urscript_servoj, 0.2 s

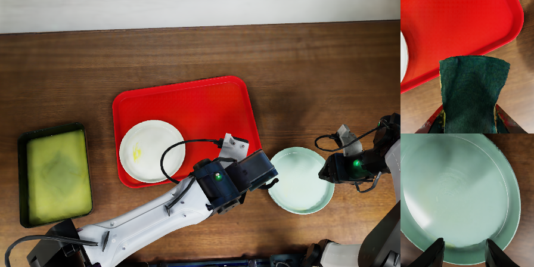R joints -30 88 53 -62 -17 -28, 217 -311 89, 5 32 -95, -1 -95 -32, 33. L joints -62 93 74 -55 -17 -41, 209 -39 158, 38 -8 -92, -30 -95 -4, 36. Camera 27 26 909, 36 -2 -93, -5 -100 0
servoj([-0.5172, 1.5373, 0.9295, -1.0881, -0.2997, -0.4915]) # right
rq_move(165) # right
servoj([-1.0864, 1.6313, 1.2922, -0.9537, -0.3053, -0.7128]) # left
rq_move(155) # left

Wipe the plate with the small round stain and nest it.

servoj([-0.1986, 1.4663, 0.8970, -1.0679, -0.3314, -0.2265]) # right
rq_move(162) # right
servoj([-0.9565, 1.3975, 1.0911, -0.9554, -0.3296, -0.7668]) # left
rq_move(167) # left
